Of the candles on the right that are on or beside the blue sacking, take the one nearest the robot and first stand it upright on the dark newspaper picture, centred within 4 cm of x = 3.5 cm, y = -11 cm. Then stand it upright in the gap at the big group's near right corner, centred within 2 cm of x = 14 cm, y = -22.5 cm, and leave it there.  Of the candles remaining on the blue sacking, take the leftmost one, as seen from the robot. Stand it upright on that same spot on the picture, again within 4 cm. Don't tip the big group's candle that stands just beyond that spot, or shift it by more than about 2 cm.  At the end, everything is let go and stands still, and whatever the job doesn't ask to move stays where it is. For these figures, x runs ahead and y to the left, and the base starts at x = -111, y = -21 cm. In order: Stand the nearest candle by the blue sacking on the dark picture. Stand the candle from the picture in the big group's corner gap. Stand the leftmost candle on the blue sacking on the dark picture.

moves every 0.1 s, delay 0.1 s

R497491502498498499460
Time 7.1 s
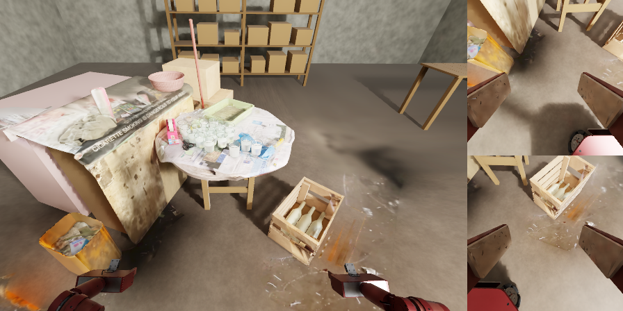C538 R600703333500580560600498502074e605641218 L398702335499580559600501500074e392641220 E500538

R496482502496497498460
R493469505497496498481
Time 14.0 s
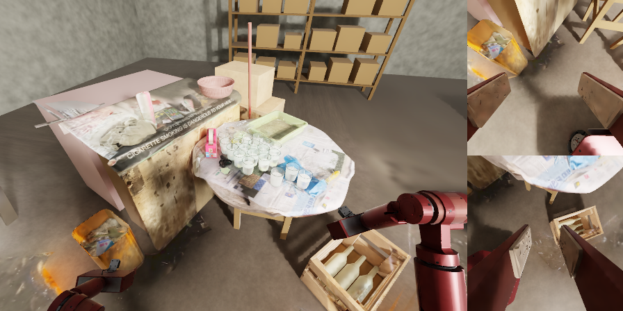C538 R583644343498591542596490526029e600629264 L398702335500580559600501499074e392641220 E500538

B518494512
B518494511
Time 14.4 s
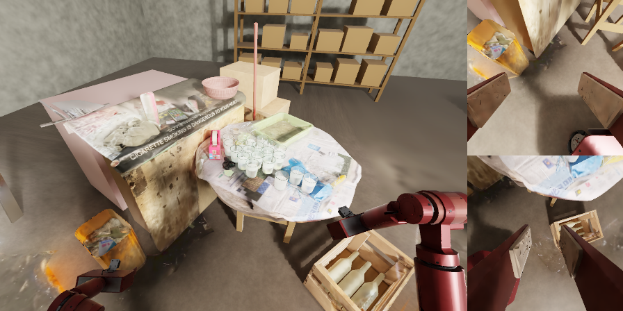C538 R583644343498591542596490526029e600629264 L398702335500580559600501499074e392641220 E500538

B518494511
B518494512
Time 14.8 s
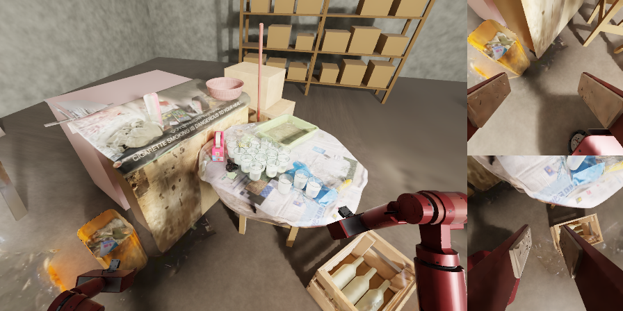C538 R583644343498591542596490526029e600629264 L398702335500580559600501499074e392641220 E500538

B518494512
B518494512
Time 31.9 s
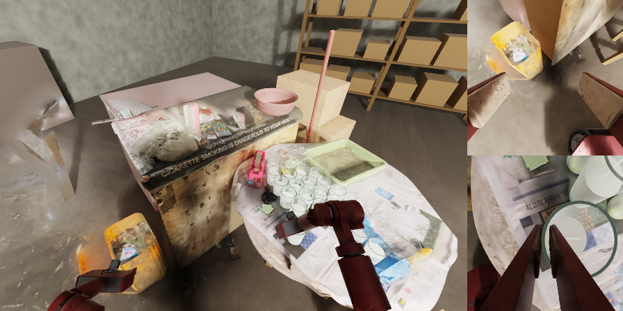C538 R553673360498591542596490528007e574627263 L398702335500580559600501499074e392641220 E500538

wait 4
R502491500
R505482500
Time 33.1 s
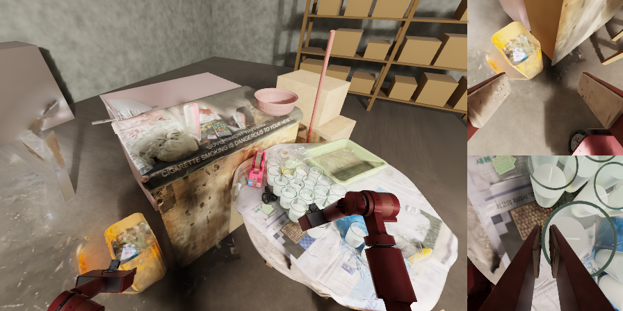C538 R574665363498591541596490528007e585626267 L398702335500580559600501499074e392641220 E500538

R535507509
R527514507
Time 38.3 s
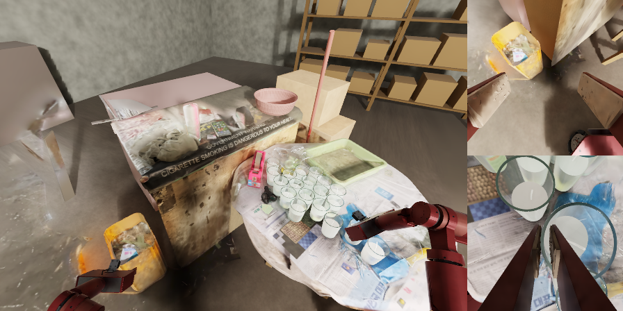C538 R606666355494591542593490535007e603630260 L398702335500580559600501499074e392641220 E500538

R471499478
R464501477
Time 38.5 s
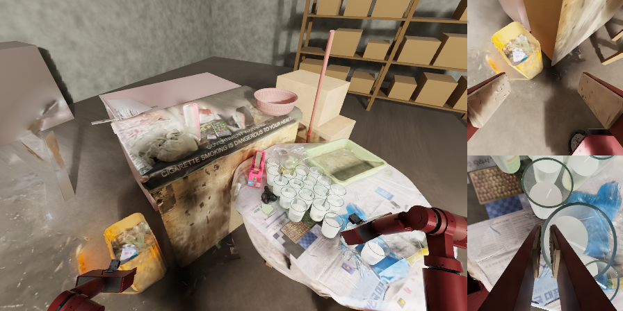C538 R599665349494591542593490535007e599633256 L398702335500580559600501499074e392641220 E500538

R458501478
R452500485
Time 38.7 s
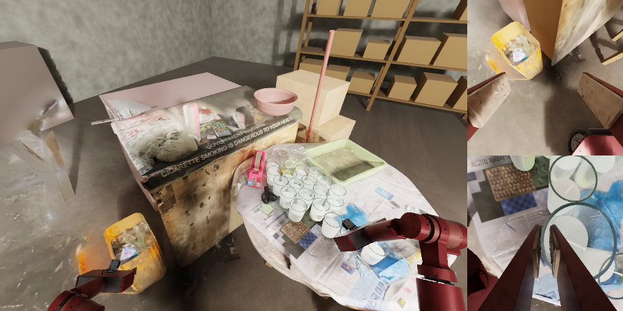C538 R592665345494591541593490535007e596634253 L398702335500580559600501499074e392641220 E500538

R448500492
R448500506
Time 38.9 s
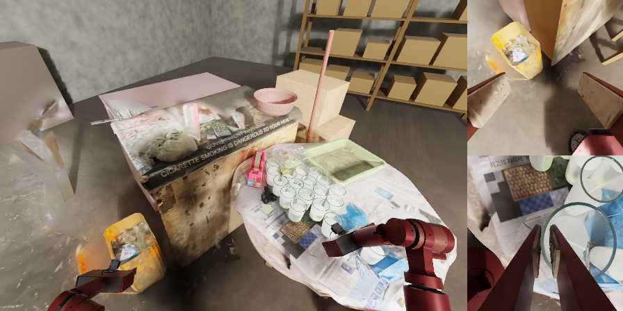C538 R578665342494591541593490535007e588635252 L398702335500580559600501499074e392641220 E500538

R450500517
R457499526
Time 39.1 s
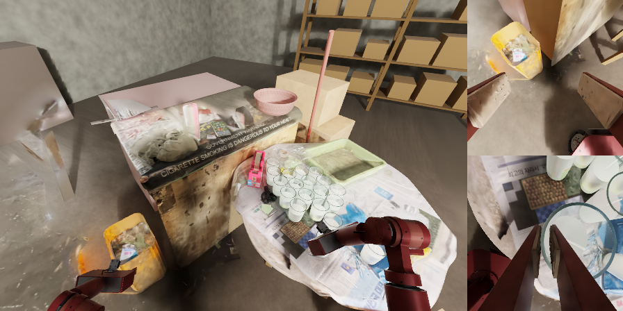C538 R570665344494591541593490535007e583634253 L398702335500580559600501499074e392641220 E500538

R463499533500500499493
R473505530
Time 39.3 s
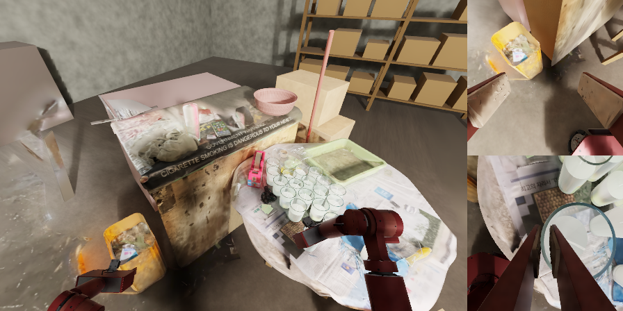C538 R561665351494591541593490535007e578631258 L398702335500580559600501499074e392641220 E500538

R481513524
R489516514
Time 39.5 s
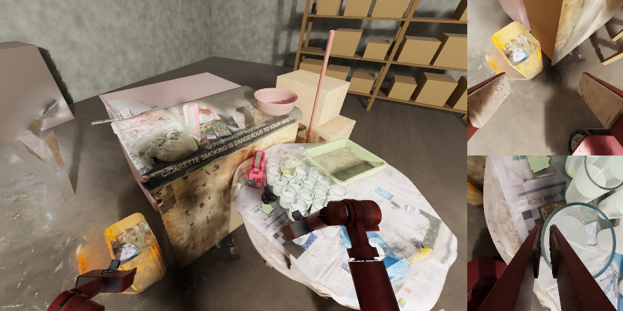C538 R555668358495591541593490535007e575627262 L398702335500580559600501499074e392641220 E500538

R495515506
R498510502
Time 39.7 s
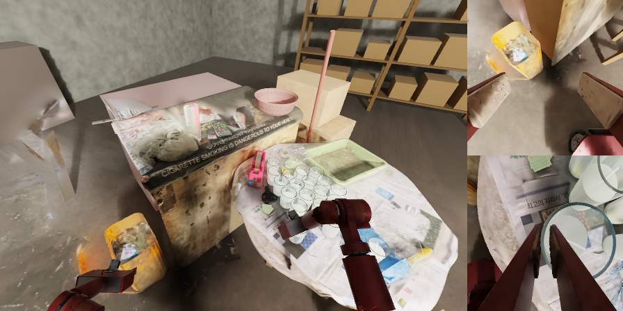C538 R554671359495591541593490535007e574627263 L398702335500580559600501499074e392641220 E500538

R500504501
R500502500500500500522
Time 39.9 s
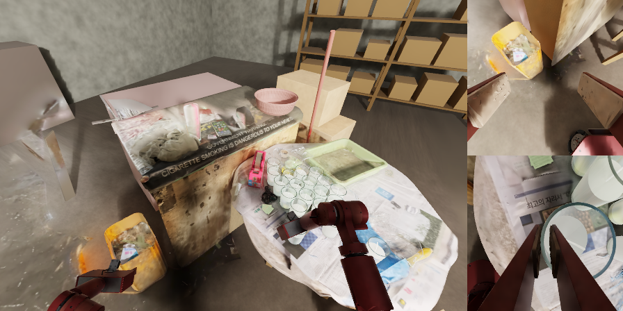C538 R554673359495591541593490535007e574627263 L398702335500580559600501499074e392641220 E500538

R500501500500500500522
R500500500500500500506
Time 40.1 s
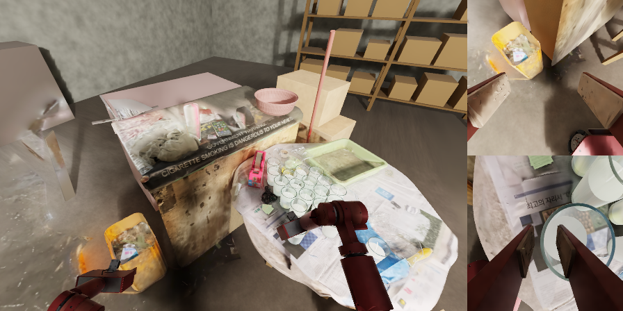C538 R554673360495591541593490535025e574627263 L398702335500580559600501499074e392641220 E500538

hold
hold
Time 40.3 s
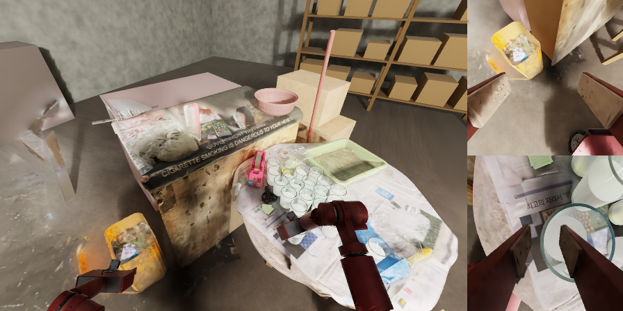C538 R554673360495591541593490535029e574627263 L398702335500580559600501499074e392641220 E500538

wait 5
R501492497
R501484493
R501474488
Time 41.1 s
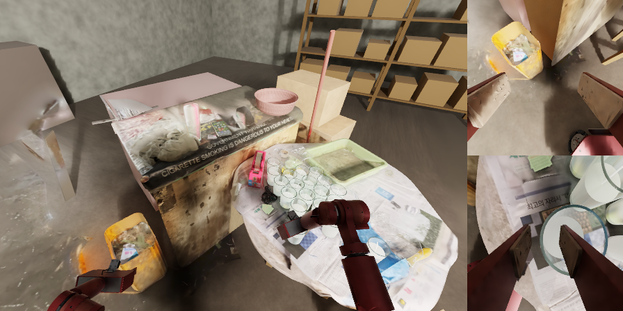C538 R554670359495591541593490535029e574627263 L398702335500580559600501499074e392641220 E500538

R502466484
R502463483500500500540
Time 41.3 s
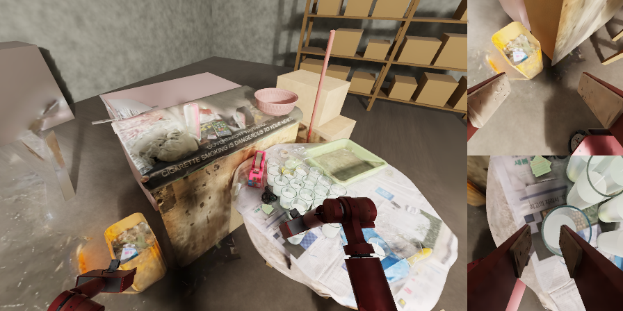C538 R554663356495591541593490535029e574627263 L398702335500580559600501499074e392641220 E500538

R502462483500500500540
R502468485500500500518
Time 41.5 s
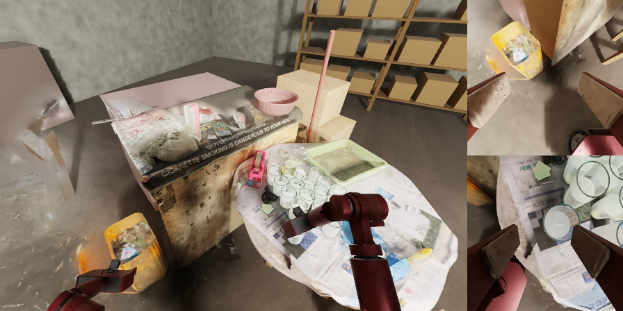C538 R555656352495591541593490535062e573627263 L398702335500580559600501499074e392641220 E500538

R502473488500500500505
R501480491
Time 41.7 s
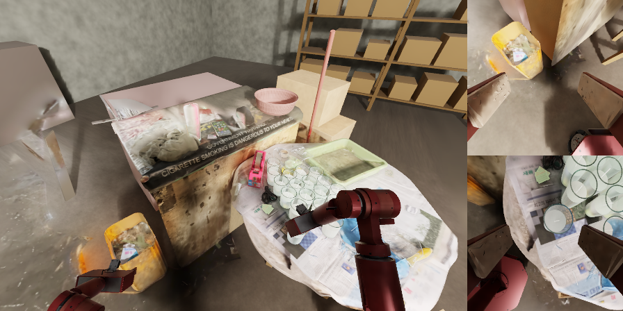C538 R555649349495591541593490535073e573626264 L398702335500580559600501499074e392641220 E500538

R501485494
R501492497e505499504
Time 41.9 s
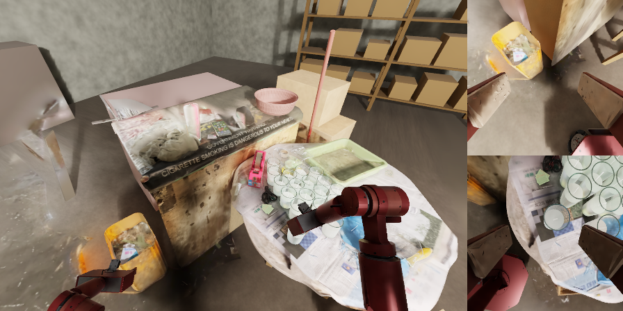C538 R555645347495591541593490535073e573625265 L398702335500580559600501499074e392641220 E500538

R500497499e506500503
hold
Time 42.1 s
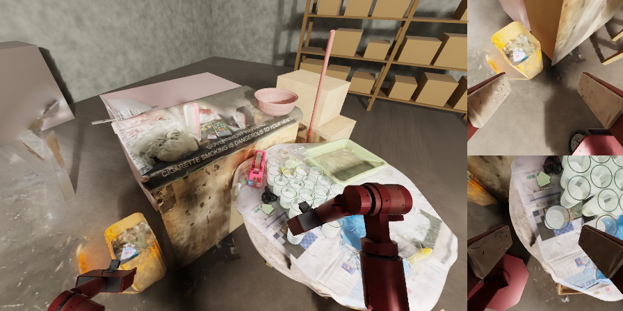C538 R555643346495591541593490535073e573625265 L398702335500580559600501499074e392641220 E500538

hold
hold
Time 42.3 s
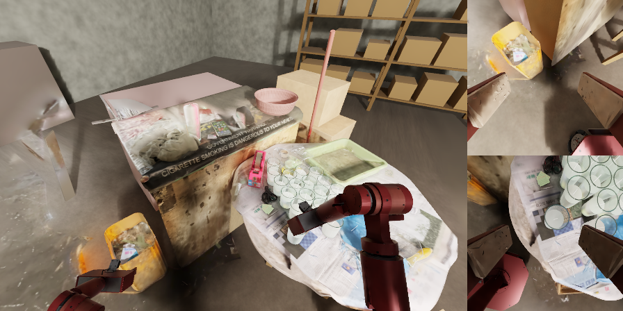C538 R555643346495591541593490535073e573625266 L398702335500580559600501499074e392641220 E500538

hold
hold
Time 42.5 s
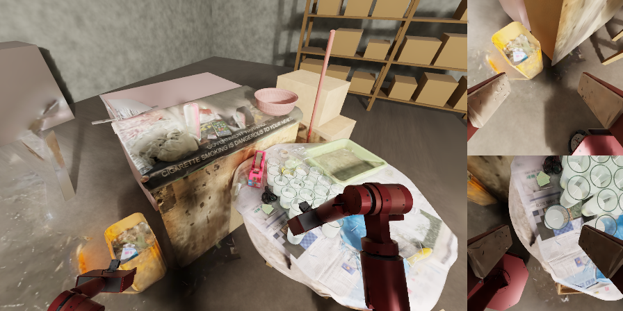C538 R555643346495591541593490535073e573625266 L398702335500580559600501499074e392641220 E500538

hold
hold
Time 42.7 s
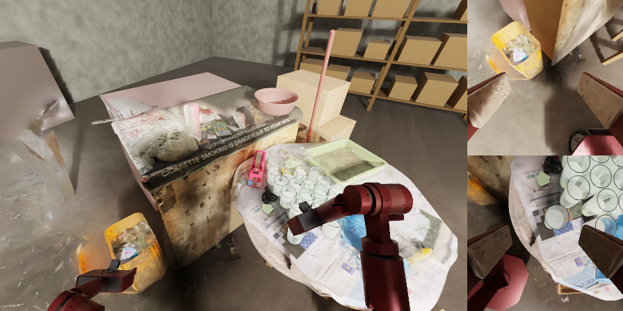C538 R555643346495591541593490535073e573625266 L398702335500580559600501499074e392641220 E500538

hold
hold
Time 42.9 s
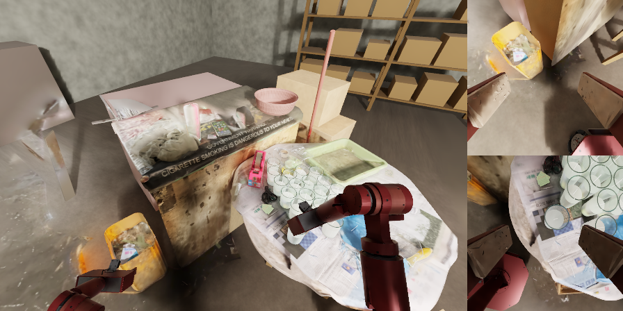C538 R555643346495591541593490535073e573625266 L398702335500580559600501499074e392641220 E500538

hold
hold
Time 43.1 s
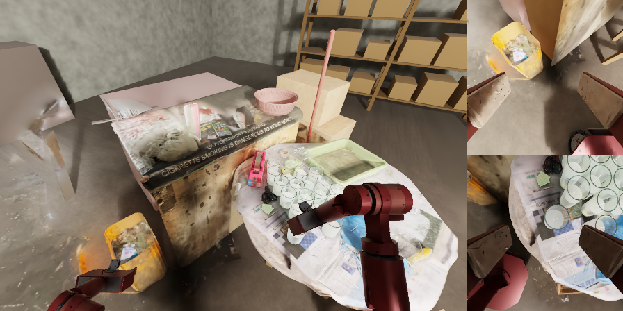C538 R555643346495591541593490535073e573625266 L398702335500580559600501499074e392641220 E500538

hold
hold
